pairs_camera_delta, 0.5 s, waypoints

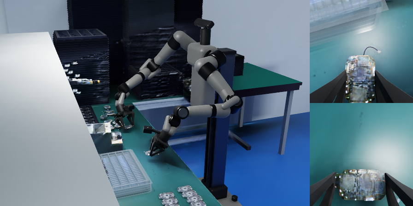R -158 138 1935, 39 91 -13, -74 22 -63, 65. L -16 245 1611, -58 78 25, -4 -33 94, 36. Camera 829, 0 -94 -34

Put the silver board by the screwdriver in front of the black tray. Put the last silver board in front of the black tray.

R: position x=-66 y=-59 z=+82 rotation rx=+1.0 ry=+25.0 rz=+9.2 grip=-13 | L: position x=-69 y=-67 z=+132 rotation rx=+0.3 ry=+8.0 rz=+2.6 grip=-12
